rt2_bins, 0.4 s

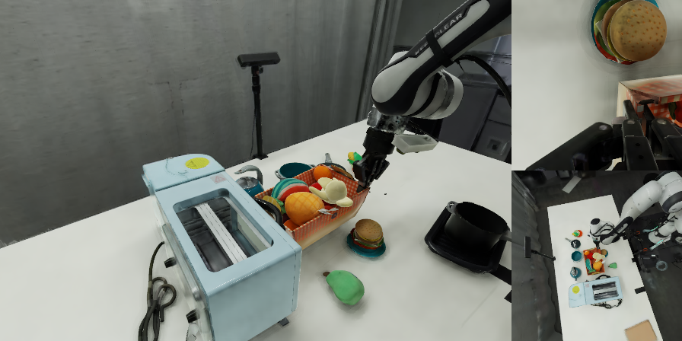R 627 -40 130, 0 24 -97, 6 97 24, 7. Camera 287 555 571, 70 -50 -51, -59 -81 -2

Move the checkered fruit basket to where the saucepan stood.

0 129 113 144 128 127 124 254
